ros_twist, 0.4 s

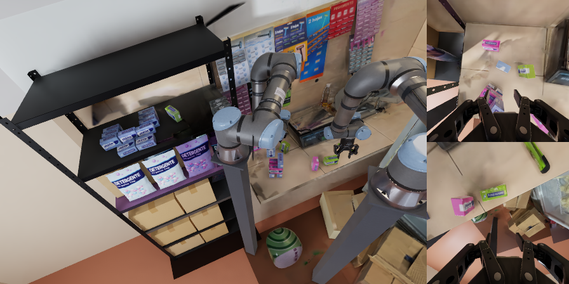R 521 -225 184, -25 -7 -97, 31 -95 -1, 64. L 481 212 237, 8 15 -99, 77 -64 -4, 63. Camera -548 -9 1428, 56 41 -72, 42 -89 -19

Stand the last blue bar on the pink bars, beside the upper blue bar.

right_twist: {linear: {x: 0.000, y: 0.000, z: 0.000}, angular: {x: 0.00, y: 0.00, z: 0.00}}
right_gripper: {position: 0.064}
left_twist: {linear: {x: 0.052, y: 0.025, z: -0.076}, angular: {x: -0.13, y: 0.31, z: -1.58}}
left_gripper: {position: 0.063}
